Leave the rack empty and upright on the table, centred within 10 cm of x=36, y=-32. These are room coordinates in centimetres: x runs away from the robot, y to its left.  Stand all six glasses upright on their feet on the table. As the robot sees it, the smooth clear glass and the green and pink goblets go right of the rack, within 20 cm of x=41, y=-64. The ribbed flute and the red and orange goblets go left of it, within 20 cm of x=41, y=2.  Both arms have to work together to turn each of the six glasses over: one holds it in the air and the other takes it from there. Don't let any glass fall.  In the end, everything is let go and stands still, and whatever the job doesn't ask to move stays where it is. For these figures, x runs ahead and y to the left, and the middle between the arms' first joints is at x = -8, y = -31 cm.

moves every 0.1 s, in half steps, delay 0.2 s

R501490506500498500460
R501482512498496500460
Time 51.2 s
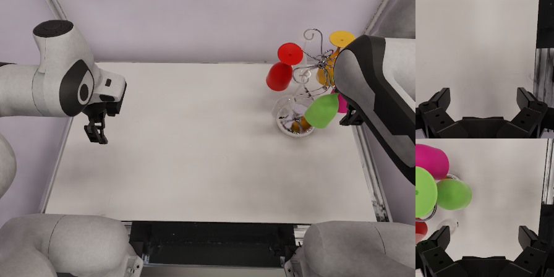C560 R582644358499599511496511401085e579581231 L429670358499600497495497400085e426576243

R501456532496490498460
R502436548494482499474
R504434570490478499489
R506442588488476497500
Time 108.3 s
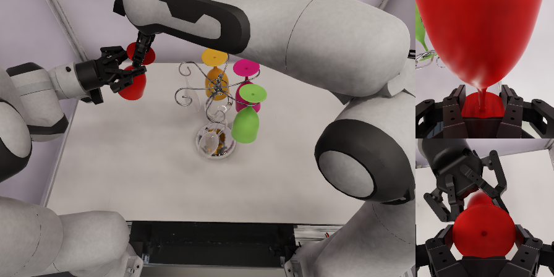C560 R455636395460592503516503599072e558576302 L455641396594495533467482593046e421569286

L500500498502500500471
L500500498502500500487
L498502500500500500491
L498502500500500500491
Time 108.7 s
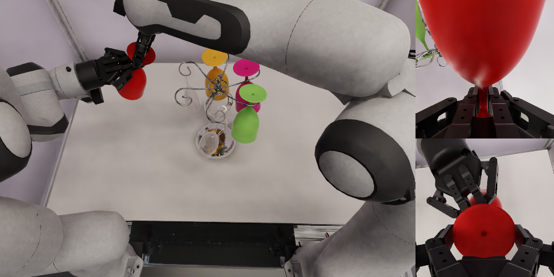C560 R455636395460592504516503599072e558576302 L455640396595495532467482593010e421569286

L498502500500500500491
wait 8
R500500498500500502514
R500500498500500502512
R500500498500500502512
R500498498500500502509
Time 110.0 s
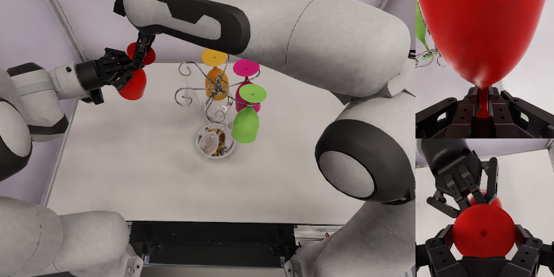C560 R455636395460592504516503599074e558576302 L455641396595494532468482593010e421569286

hold
R499500506 L506498497
R497500506 L506498497
R497500506 L506500497
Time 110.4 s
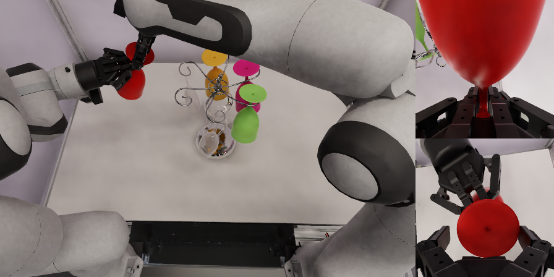C560 R455636394460592504516503599085e559575301 L454641396594494533467481593010e421569287

R499500506 L506500497
R499502506 L506500497
R498502504 L504500498
R498502502
hold
R504488502
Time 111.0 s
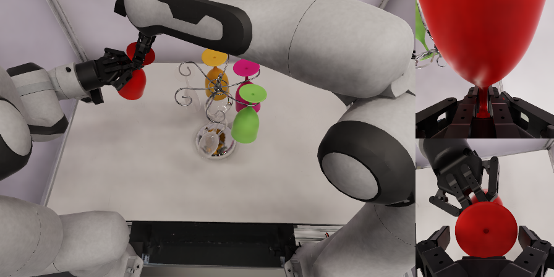C560 R455636395459591504516503599085e559575301 L455641396595494532467481593010e421569287

R508476501
R524456500498508498500 L492502497504498504491
R538436497498518496500 L483506493509498505491
R544444494493534493500 L463516489523496514491
R544460494493544489500 L444524483536494521491
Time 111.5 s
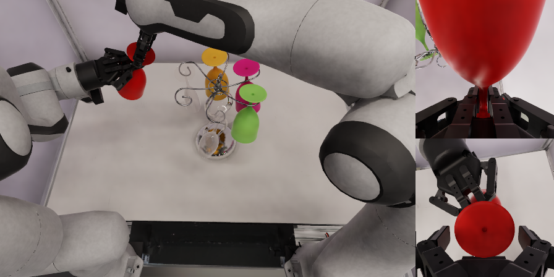C560 R456634395459591505518503598085e560575300 L454641396595494532467481593010e421569287

R542484494493550485500 L442532497553492531491
R540502494493552485500 L449534513566490538491
R537512493491552485500 L466536527572492546491
R537512493493552485500 L479536538577494549491
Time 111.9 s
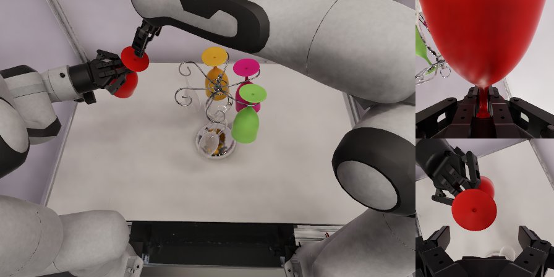C560 R461627395462592510539507592085e562573297 L449644395594499534468460586010e421569286

R537510493493554485500 L486538545577496551491
R539506492493554485500 L491538551577498551491
R541504490492554483500 L491540557577498551491
R541502490494554482500 L492542561577498551491
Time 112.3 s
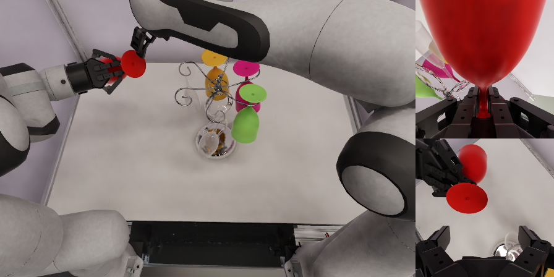C560 R465629395469594514562509578085e563573296 L445649400591508540479424562010e421569287

R541502492494554482500 L490544569577500551491
R539502492495554484500 L491546573577502553491
R540502494495554484500 L489550579575504553491
R540502496495554484500 L488554583573506556491
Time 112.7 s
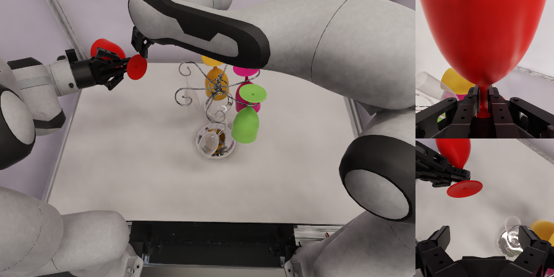C560 R469631394479596516581509557085e563572295 L444655407588516544504404527010e421569292

R540500498495556484500 L488558587572508558491
R538496499495556484500 L486560590572510558491
R536494501495556484500 L486562592572510558491
R534492503495554484500 L484566592570510560491
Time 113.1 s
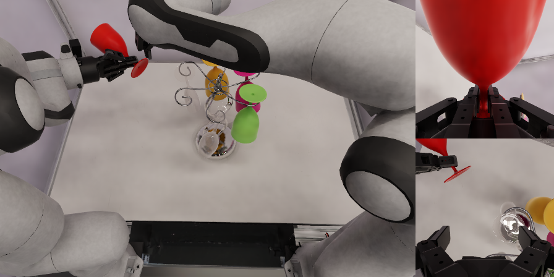C560 R474633393488598515594507533085e563572295 L442662418584525548534407489010e421571300

R533496507494554482500 L486580584570512560491
R533500511494556482500 L487594578568514560491
R528522516497552484500 L488616563564516558491
R522542522497546484500 L489634553559516557491
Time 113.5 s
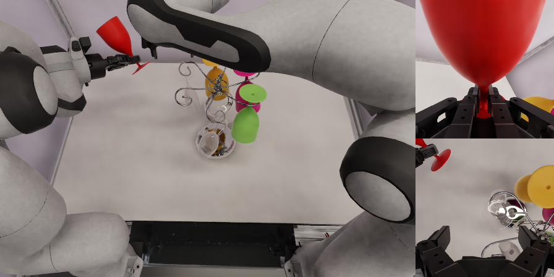C560 R479633391496599512600503506085e563572295 L440672429578532553558432455010e421575310

R514552523499530486500 L490648541553516555491
R510556523501518488500 L491652533549516552491
R508538519503510490500 L492648527543514548491
R506520518505506491500 L492642525538512543491
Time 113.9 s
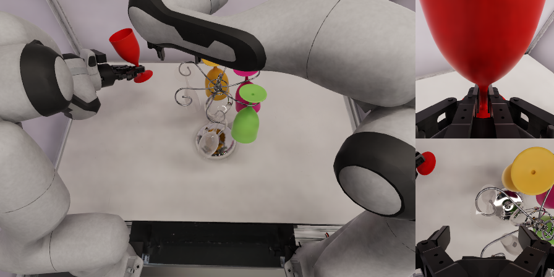C560 R482638391502600509599499486085e562573296 L439691434573538556568468434010e421581322

R503506516505504493500 L492626523529508531491
R503498516507504493500 L494614521520504522491
R503498516507504493500 L492588521513502513491
R503498514505504493500 L492566519509500507491
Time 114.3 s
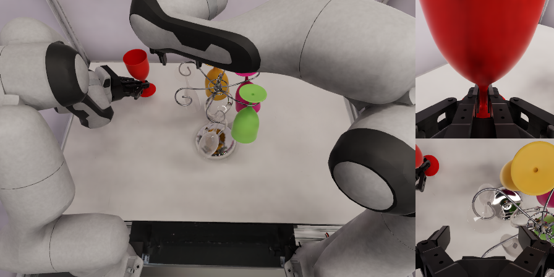C560 R482642392503600508599498484085e561574298 L439712435570542558566494425010e421590334

R499498512504502496500 L492534519506498503491
R497500508 L492512517506496501491
R497500508 L493498515506496499491
R497500506 L493494511506496499491
